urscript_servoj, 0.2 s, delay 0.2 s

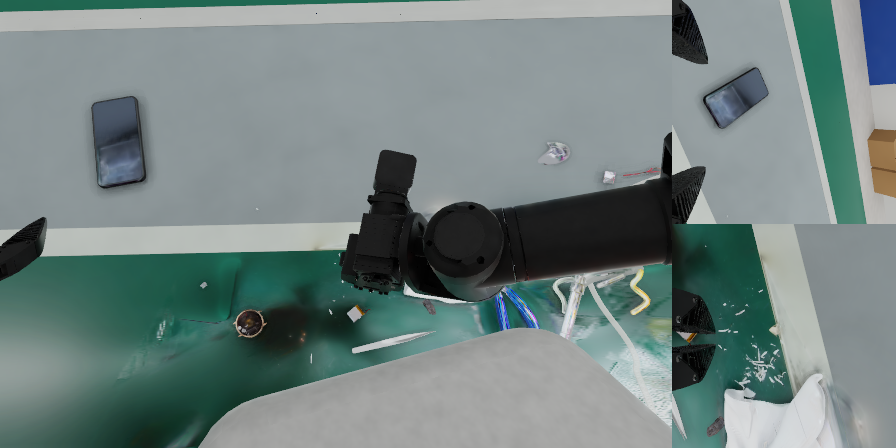R joints 101 -152 -68 -116 -158 -16 -69, 310 -23 47, 2 0 -100, -21 -98 0, 8. L joints 11 15 44 -132 -19 55 -80, 383 438 207, 76 -31 -57, -38 -93 1, 92. Camera 153 28 851, 30 0 -95, 0 -100 0
servoj([1.7582, -2.6509, -1.1914, -2.0189, -2.7496, -0.2866, -1.2066]) # right
rq_move(232) # right
servoj([0.1932, 0.2536, 0.7748, -2.3071, -0.3261, 0.9666, -1.4048]) # left
rq_move(0) # left

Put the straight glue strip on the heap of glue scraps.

servoj([1.8373, -2.8851, -1.1442, -2.0893, -2.6770, -0.4458, -1.2829]) # right
rq_move(231) # right
